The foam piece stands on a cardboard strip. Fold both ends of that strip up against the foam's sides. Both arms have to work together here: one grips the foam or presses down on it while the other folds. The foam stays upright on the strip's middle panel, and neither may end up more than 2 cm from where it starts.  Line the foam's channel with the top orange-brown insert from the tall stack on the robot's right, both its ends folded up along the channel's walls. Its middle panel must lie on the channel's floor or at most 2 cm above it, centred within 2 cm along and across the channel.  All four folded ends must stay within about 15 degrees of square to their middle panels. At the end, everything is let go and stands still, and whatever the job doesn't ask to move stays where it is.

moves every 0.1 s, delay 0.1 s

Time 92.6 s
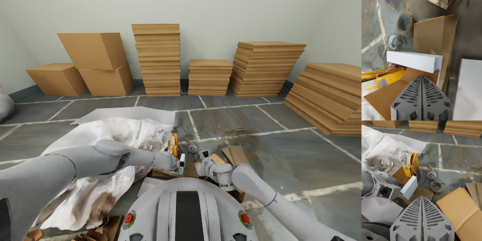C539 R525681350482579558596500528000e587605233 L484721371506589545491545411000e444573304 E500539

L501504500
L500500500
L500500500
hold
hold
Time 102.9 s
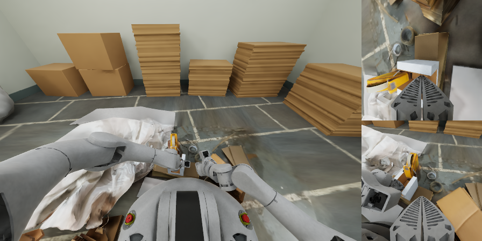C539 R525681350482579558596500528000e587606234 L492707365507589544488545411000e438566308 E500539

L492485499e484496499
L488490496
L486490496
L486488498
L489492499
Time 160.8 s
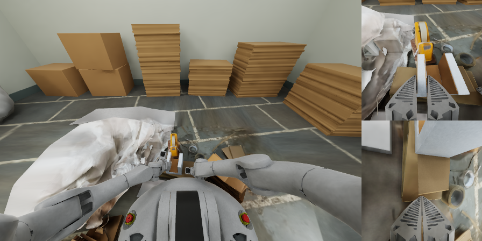C539 R533735356510593534513464593000e562596281 L471712372510579561599499484032e414591274 E500539

R500504501
R500504501
R500504500
R500504500
R500504499
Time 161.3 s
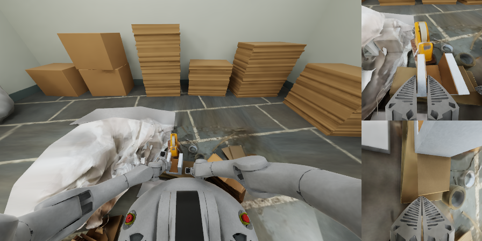C539 R533737357510593535513464593000e559596280 L471712372511579561599499484032e414591274 E500539

R500500500
R500500500
R500499500
hold
hold
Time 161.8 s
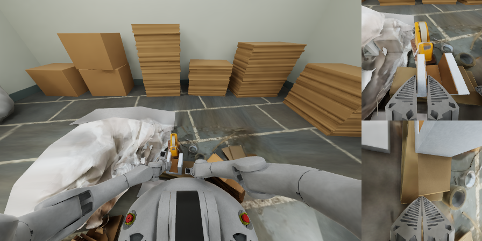C539 R533737357510593535512464593000e559596280 L471712372511579561599499484032e414591274 E500539

hold
hold
R500499500
R499500501500500501500
R498501501500501502500
R498501501501501502500
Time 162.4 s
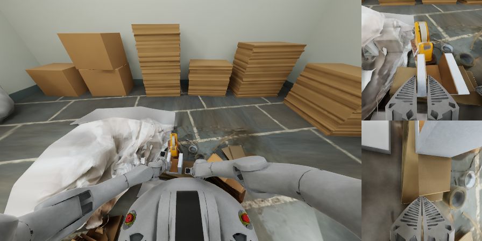C539 R533737357509593534513465593000e560596280 L471712372511579561599499484032e414591274 E500539

R497500501501500502500
R497501501500500503500
R497500500
R497499500
R497497500
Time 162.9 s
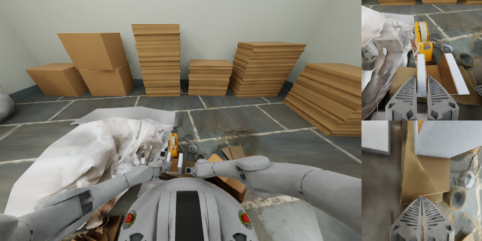C539 R533737357507594535514465593000e562596281 L471712372511579560599499484032e414591274 E500539

R497496501
R498495501
R498494502
R498492503
R498491504
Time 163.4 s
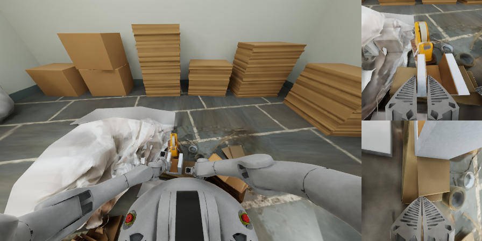C539 R532735356507594534514465593000e564595282 L471712372511579560599499484032e414591274 E500539

R498490504
R497490504
R497489505
R496488505
R496488505
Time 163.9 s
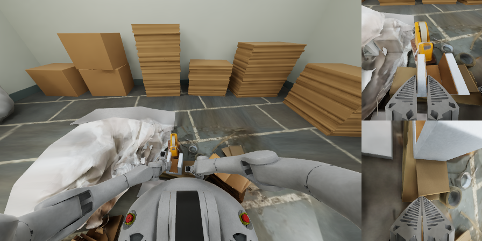C539 R531730357507594534514465593000e568593285 L471712372511579560599499484032e414591274 E500539

R495488504
R495487504
R495487504
R496492504
R498497503
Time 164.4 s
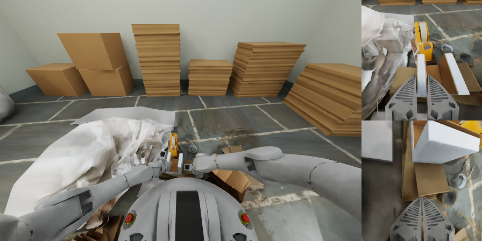C539 R530726357507594534514465593000e570592286 L471712372510579560599499484032e414591274 E500539

R498498503
R498498503
R498499503
R498499503
R499499502
R499499502
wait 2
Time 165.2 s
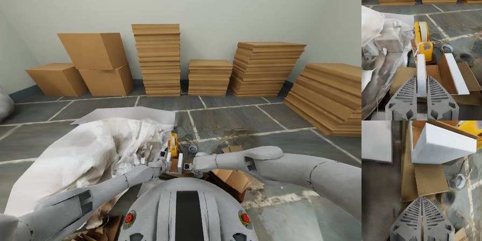C539 R529725358507594534514465593000e570591286 L471712372510579560599499484032e414591274 E500539

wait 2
R501502500
R503503499501499500500
R504503499
R505505497
R504505496
R504506496500498500500
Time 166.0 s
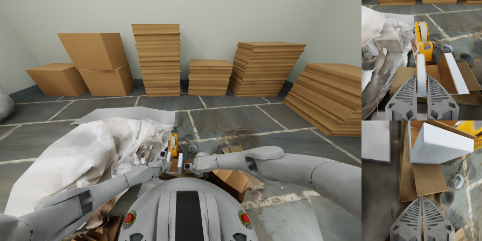C539 R530725359506593536514464592000e571591286 L471712372510579560599499484032e414591274 E500539

R504507497
R504508496
R503508496
R502509496
R501509496
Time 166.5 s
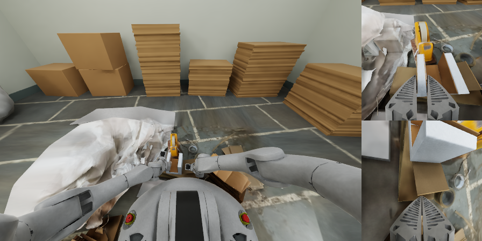C539 R531727360505593537513463592000e571592285 L471712372510579560599499484032e414591274 E500539

R501509495
R501509495
R501507495
R501507495499498499500
R501508496
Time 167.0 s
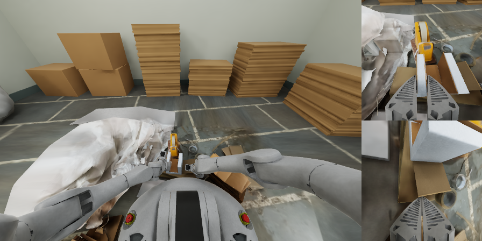C539 R531729360505593537512463592000e569593285 L471712372510579560599499484032e414591274 E500539

R501508496
R500508496
R501507495
R501507495
R501508495
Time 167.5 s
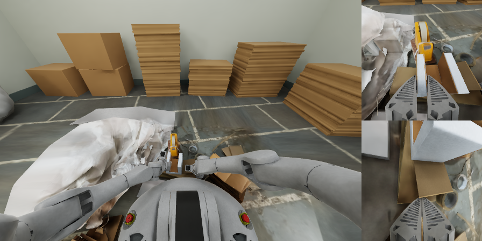C539 R531731360505593537512463592000e567594284 L471712372510579560599499484032e414591274 E500539

R501509496
R500509495
R500507495
R500505495499498500500
R500503497
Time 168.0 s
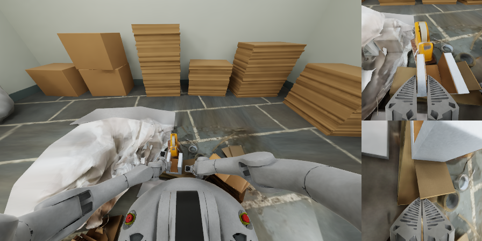C539 R530733360505593536511463592000e565594283 L471712372510579560599499484032e414591274 E500539

R500500498
R500498499
R501497499
R503497499
R503498499
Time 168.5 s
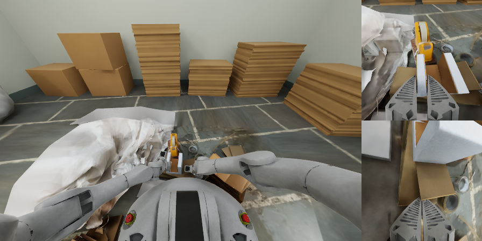C539 R529732360504593536510464593000e566594284 L471712372510579560599499484032e414591274 E500539

R503498499
R502498499
R502497499
R502497500
R502498500
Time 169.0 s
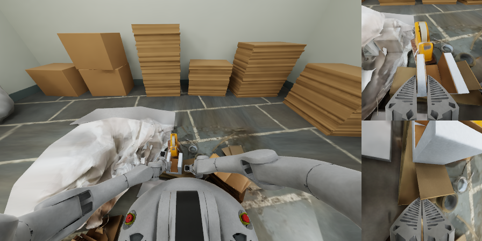C539 R529730360504593536510463593000e567593285 L471712372510579560599499484032e414591274 E500539

R501498500
R501498499
R501497499
R501497500
R501498500
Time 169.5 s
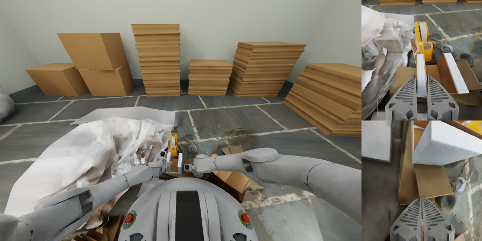C539 R528728360504593536510463593000e568592286 L471712372510579560599499484032e414591274 E500539

R501498500
R501497499
R500497499
R501497500
R501498500
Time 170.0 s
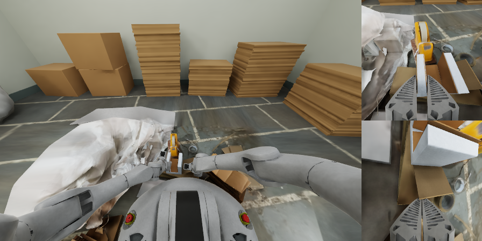C539 R528727361504593536510464593000e569592286 L471712372510579560599499484032e414591274 E500539

R501498500
R501497499
R500497500
R500497500
R501498499
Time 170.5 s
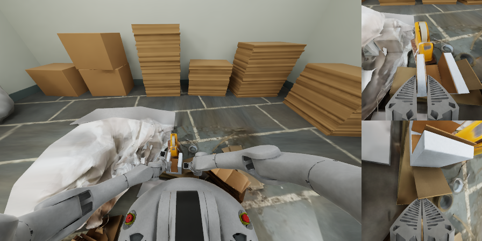C539 R527725361504593536510463592000e569591287 L471712372510579560599499484032e414591274 E500539

R500498499
R500498499
R499497500
R499497500
R500498499
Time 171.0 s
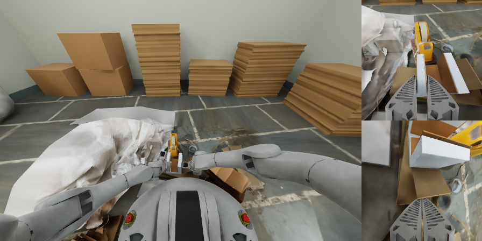C539 R526723362504593536510463592000e569590288 L471712372510579561599499484032e414591274 E500539

R500498499
R500498499
R500498499
R500497499
R500498499
